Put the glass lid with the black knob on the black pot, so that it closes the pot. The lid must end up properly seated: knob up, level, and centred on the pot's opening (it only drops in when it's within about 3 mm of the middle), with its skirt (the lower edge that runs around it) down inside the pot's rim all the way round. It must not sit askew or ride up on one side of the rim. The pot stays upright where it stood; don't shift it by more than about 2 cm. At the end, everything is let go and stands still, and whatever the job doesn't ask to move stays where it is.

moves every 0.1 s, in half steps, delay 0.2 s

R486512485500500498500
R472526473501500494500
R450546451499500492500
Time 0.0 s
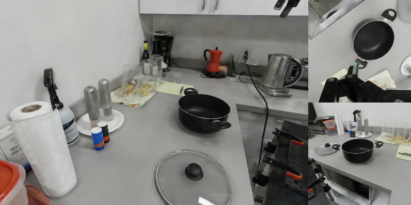C530 R611508412469595499425474439088e690455307

R432562436501502492500
R417574425501504492500
R411580416503504494500
R410582412503506494500
R410584412503506496500
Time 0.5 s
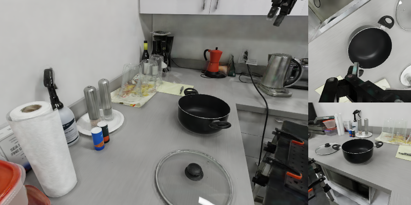C530 R600518400476597497425480437088e688454306

R412584412503506496500
R411584414503506496500
R411586416503506496500
R409588415503506494500
R409590417501506494500
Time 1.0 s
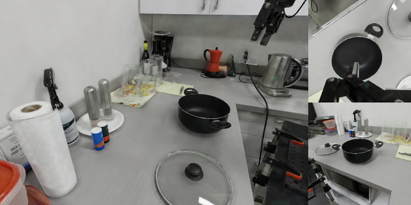C530 R583533383482598498424485437088e686453307

R407590417501504494500
R406592419499504494500
R406594421499504494500
R408598421499506494500
R406598423499506492500
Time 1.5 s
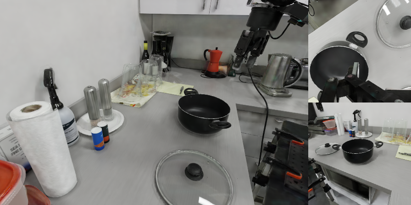C530 R567549367487599500423490437088e676448313

R406600423499506492500
R403602425497504493500
R408610432497504491500
R411618436497504491500
R416628443497504491500
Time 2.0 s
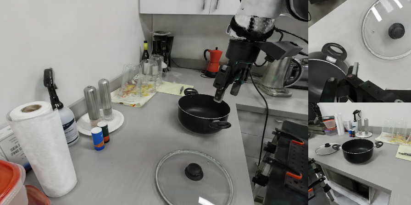C530 R553567351493600500422495437088e656444323

R422634448497504491500
R432630458497504493500
R437624465497504493500
R446608472497506495500
R453592476496506499500
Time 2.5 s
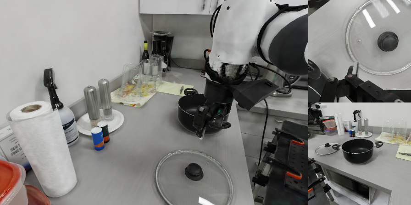C530 R542589342500600501422501437088e632447337

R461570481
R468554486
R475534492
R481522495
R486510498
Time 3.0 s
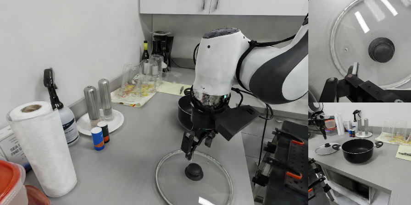C530 R537603338502600499422501438088e617454346

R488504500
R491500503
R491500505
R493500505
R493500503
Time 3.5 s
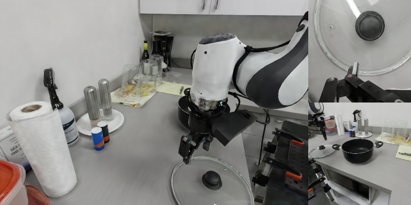C530 R536604337502600499422501438088e615456346

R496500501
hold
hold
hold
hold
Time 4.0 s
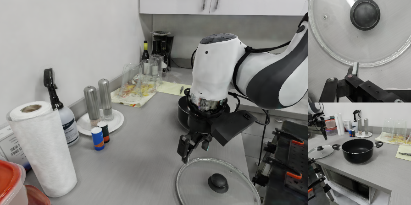C530 R535604337500600500421500439088e615456346

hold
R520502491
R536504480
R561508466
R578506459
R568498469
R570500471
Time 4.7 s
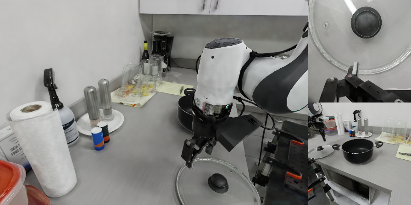C530 R540607333500600498421499439088e615455345

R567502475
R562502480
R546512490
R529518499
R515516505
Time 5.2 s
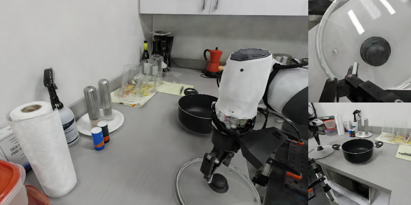C530 R551611327501600498421499439088e616454343

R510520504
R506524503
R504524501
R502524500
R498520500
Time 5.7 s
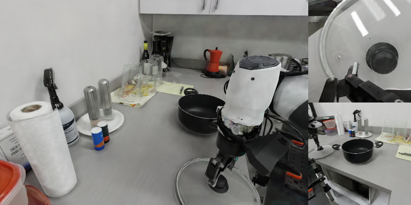C530 R553614327500600500421500439088e614455342

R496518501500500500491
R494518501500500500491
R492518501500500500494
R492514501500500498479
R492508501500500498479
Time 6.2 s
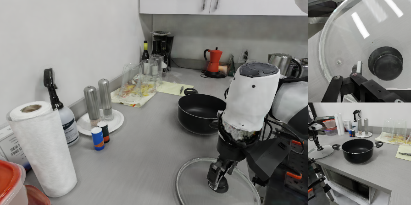C530 R554618327500600500421500439078e611457342

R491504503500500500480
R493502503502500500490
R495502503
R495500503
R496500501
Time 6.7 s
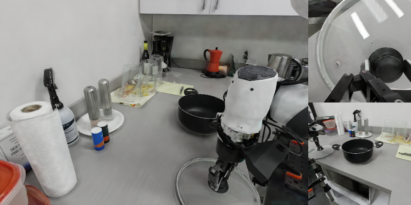C530 R554619327500600500421500439056e610458342

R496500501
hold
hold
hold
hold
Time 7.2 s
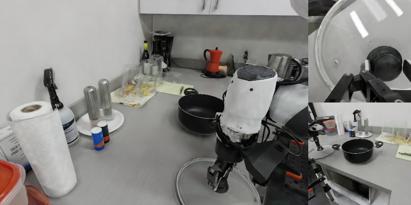C530 R553619327500600500421500439056e610458342

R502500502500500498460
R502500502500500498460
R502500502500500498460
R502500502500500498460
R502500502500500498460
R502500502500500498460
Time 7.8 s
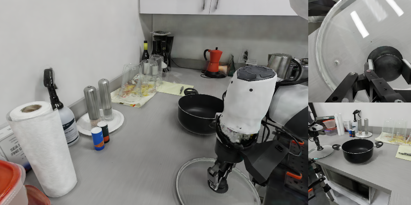C530 R553619327500600500421500439046e610458342

hold
hold
hold
hold
hold
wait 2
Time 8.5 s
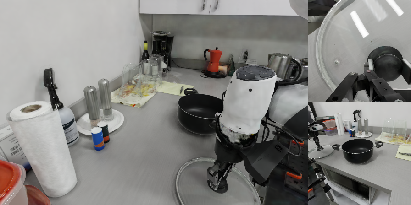C530 R553619327500600500421500439046e610458342

hold
hold
hold
R502492500
R502482500
R502460500
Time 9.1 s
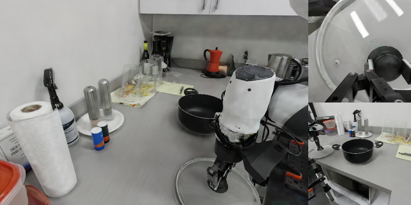C530 R553619327501600500421500439046e610458343

R502438500
R501404506
R500376510503496507490
R504348525505496509490
R509330542509496510490
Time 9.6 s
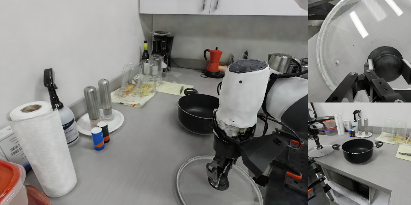C530 R552612327504600497420501440046e617455342

R512322559510496510490
R515322569512496510490
R516348596512496512490
R518376621510498512490
R518414643509498510490
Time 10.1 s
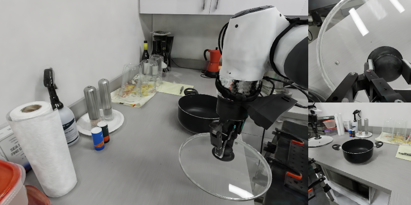C530 R553587335505600496421501439046e637445333

R518440655507500509490
R514458657507500509490
R510466656507498507490
R506470655507496507490
R500472656507496507490
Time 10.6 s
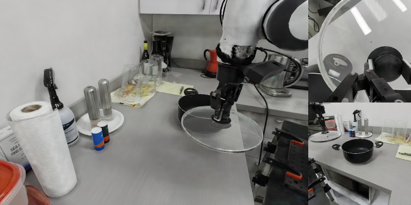C530 R559578362503600497420500440046e647444331

R495476657507496505490
R493480661508498503490
R490484663506498503490
R490486665506496503490
R490490654506496503490
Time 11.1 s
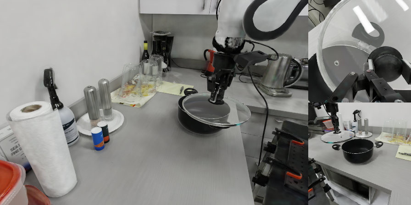C530 R563577389502600497420500440046e644444338

R489492646508496503490
R489500626508496503490
R487506609508496501490
R484514582508496501490
R481522562508496501490
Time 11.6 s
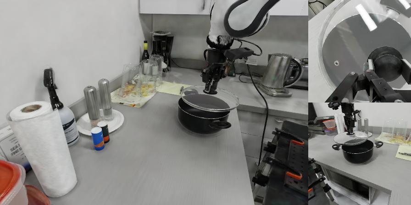C530 R565580412501600496420499440046e638447349

R480520543510498504490
R480516533511498504490
R479508531513498506490
R481500529513498506490
R481490529513498506490
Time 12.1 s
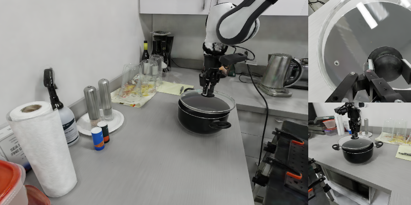C530 R565587416503600494420499439046e633450356

R481484529513498506490
R480480531513498506490
R480478531513498506490
R481478529513498506490
R481478529513498506490
R484480522511498506490
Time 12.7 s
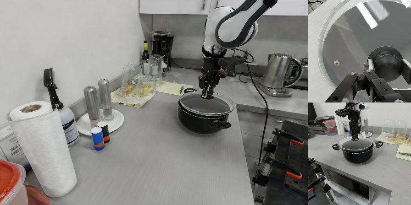C530 R564588417503600495421499439046e632451357

R490486512508500503490
R495490503
R499492496
R501494494
R503494494
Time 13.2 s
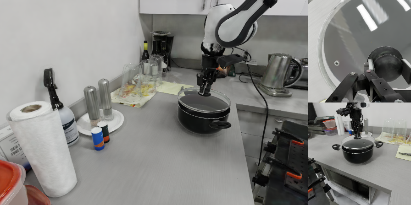C530 R562587420500600500422500438046e632451357

R505496497
R507498497
R507500495
R507502495
R505502495
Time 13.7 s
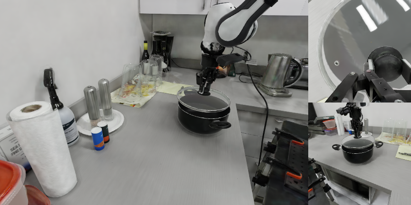C530 R562586420500600500421500439046e632451356

R503500496
hold
hold
hold
hold
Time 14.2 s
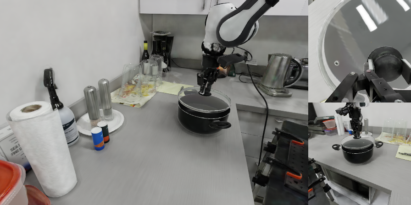C530 R563586420501600500421500439046e633450356

hold
R505506497
R509512493
R509512493
R507514497
R502516502
R499516504
R497520506
R495524507
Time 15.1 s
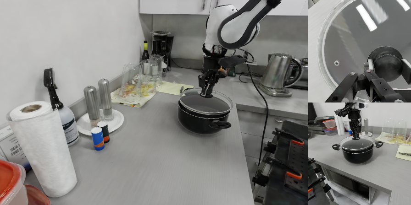C530 R564588418501600499421501438046e633450356

R494524509
R492522509
R492520511
R492516511
R492516511
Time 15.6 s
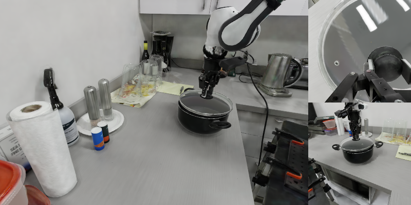C530 R565589418501600500421501438046e632451356

R492514511
R492514509
R493510507
R493504507
R495500505
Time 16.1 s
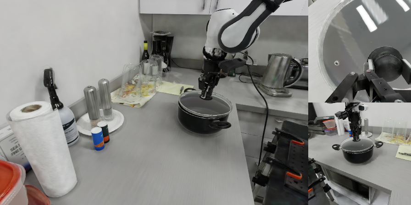C530 R564591418501600500421500439046e632451357

R495498503
hold
hold
hold
hold
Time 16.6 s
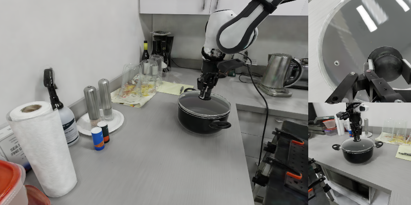C530 R563591419500600500421500439046e631452358

R503502496
R503504496
R503506496
R503508496
R503510496
R502510498
R500510498
R500510500
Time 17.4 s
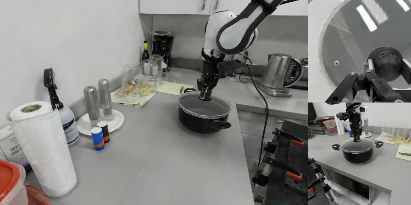C530 R564592419501600499421500439046e630452359

R500508500
R500508502
R500508502
R500506502
R500506500
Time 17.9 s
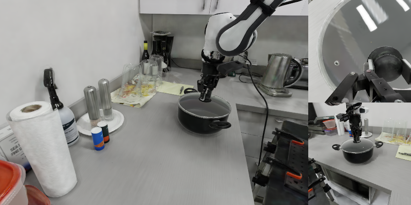C530 R564594419501600499421500439046e630452359

R500504500
hold
hold
R500502500500500500514
R500502500500500500514
R500502500500500500514
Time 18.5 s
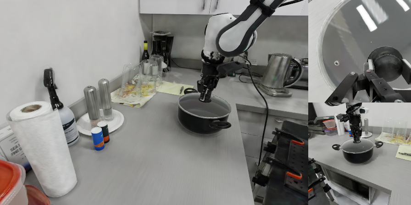C530 R564594419501600499421500439046e630453360

R500504498500500500508
R505506497
R505506495
R505506495
R505506495
R505506495
R503506496
R502504498
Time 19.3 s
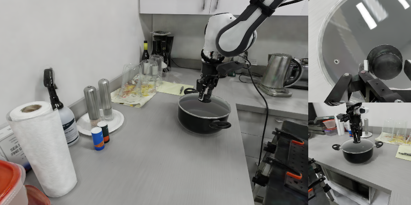C530 R563594419501600500421500439059e630453360

R500484500500500500528
R500464502500500500528
R500424502500500500525
R500386500500500500517
R503366496498500500508
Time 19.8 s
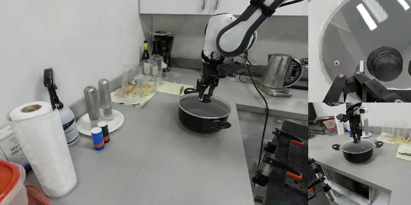C530 R563592419500600500421500439079e631452358

R503360492
R504398487
R505436485
R505470485494498499500
R505488485492498499500
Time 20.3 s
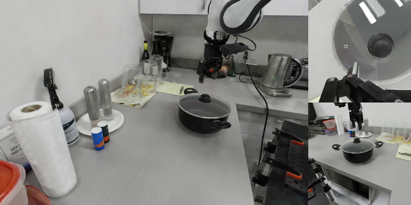C530 R563573421500600503421502439087e638447351

R505492485492498499500
R502492486494498499500
R500490490
R499490494
R499490496
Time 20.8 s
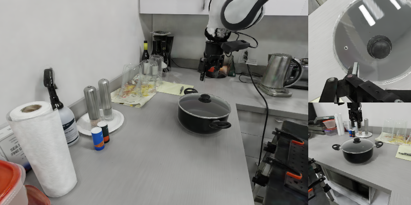C530 R564573419501600501420501439087e639447349

R498492500
R498496500
hold
hold
hold
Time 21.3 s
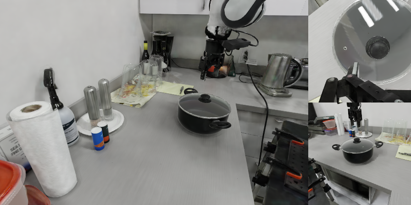C530 R564571419501600500421501438087e639447349

hold
hold
hold
hold
hold
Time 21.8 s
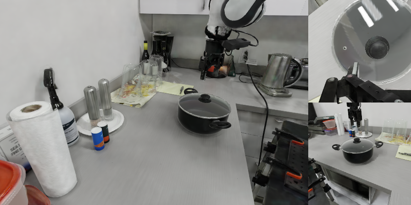C530 R564571419501600500421501438087e639447349

hold
hold
hold
hold
hold
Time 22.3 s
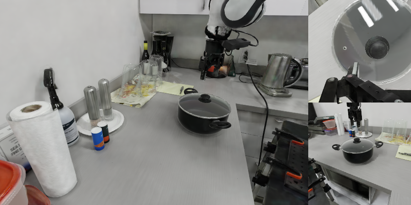C530 R564571419501600500421501438087e639447349

hold
hold
